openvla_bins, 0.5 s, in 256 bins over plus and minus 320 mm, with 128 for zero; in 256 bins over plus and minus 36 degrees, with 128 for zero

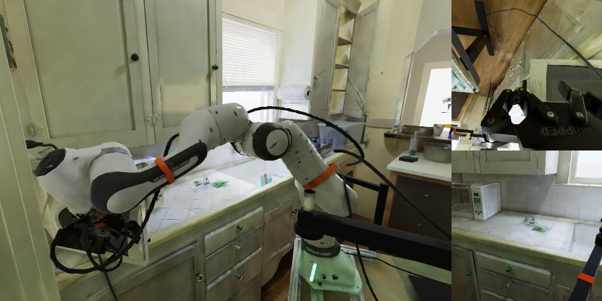R -298 266 686, 15 72 68, -96 -5 27, 65. Camera 581, 0 -97 -24

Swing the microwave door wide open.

153 125 109 115 90 120 197
